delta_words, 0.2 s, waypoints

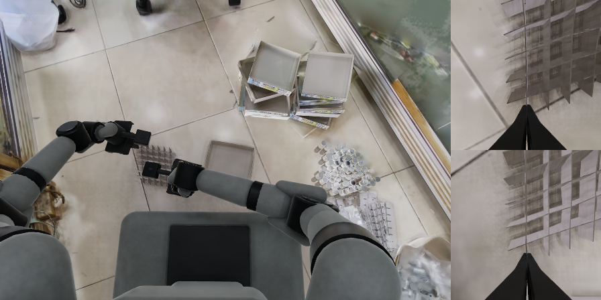R -150 893 173, -28 96 4, 20 1 98, 0. L -298 899 293, 29 96 -5, -18 0 -98, 0. Camera 944, 0 95 30, 100 0 0

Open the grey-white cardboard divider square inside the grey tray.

R left 1 up 1 away 2 tipaway 1 close 1 L right 14 up 5 away 5 cw 1 close 1
